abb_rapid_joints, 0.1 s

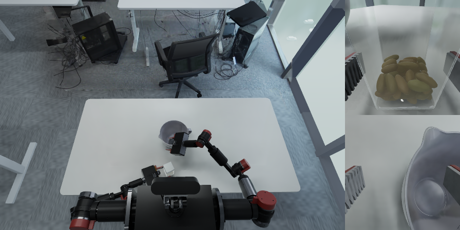R joints 147 -88 -132 -83 50 81 -27, 431 22 172, 32 59 -75, 95 -25 21, 70. L joints -78 -63 155 -101 -16 -7 15, 283 42 43, 39 -90 -20, -92 -40 1, 70. Camera -88 17 1369, 53 -1 -85, -1 -100 1
T_ROB_R: MoveAbsJ [147.4,-88.2,-131.9,-82.7,49.8,81.4,-26.6], vmax, fine, tool0;
T_ROB_R: g_MoveTo 70.0;
T_ROB_L: MoveAbsJ [-78.4,-63.0,155.5,-101.5,-15.6,-6.8,14.7], vmax, fine, tool0;
T_ROB_L: g_MoveTo 70.0;

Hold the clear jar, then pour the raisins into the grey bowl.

T_ROB_R: MoveAbsJ [147.2,-88.1,-132.1,-82.4,49.7,81.3,-26.7], vmax, fine, tool0;
T_ROB_R: g_MoveTo 69.2;
T_ROB_L: MoveAbsJ [-79.2,-63.6,156.2,-100.1,-15.9,-7.9,14.5], vmax, fine, tool0;
